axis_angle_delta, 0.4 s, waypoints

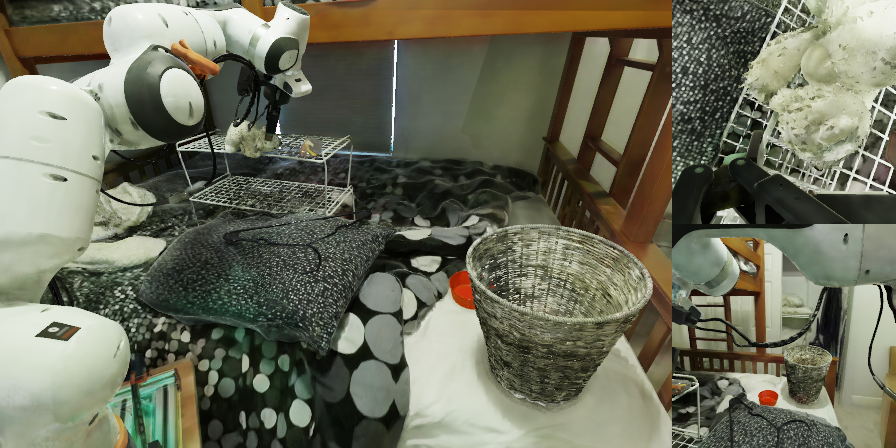R 438 667 391, -21 45 -87, 33 87 37, 88. Camera 233 -357 629, 32 81 -48, 92 -39 -5

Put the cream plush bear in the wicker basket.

position: -0.7 1.5 -3.4; rotation: 0.55 -0.77 -0.32 1.1; gripper: 8.8
